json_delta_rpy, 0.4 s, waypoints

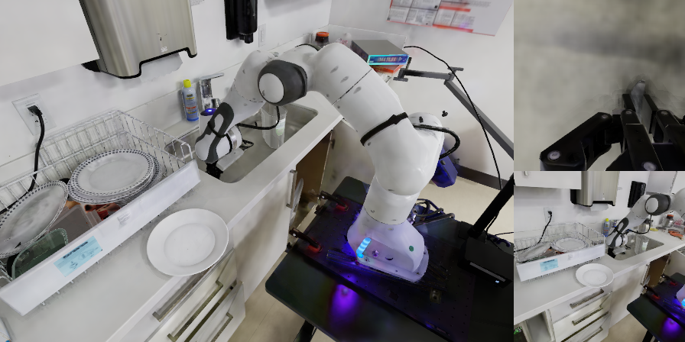R 659 -12 -126, 2 2 -100, -4 100 2, 15. Camera -15 604 686, 45 -62 -64, -81 -59 0

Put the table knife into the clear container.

{"arm": {"position": {"x": 3.2, "y": -2.3, "z": 82.4}, "rotation": {"roll": 0.5, "pitch": -0.2, "yaw": -0.1}, "grip": 0.00}}
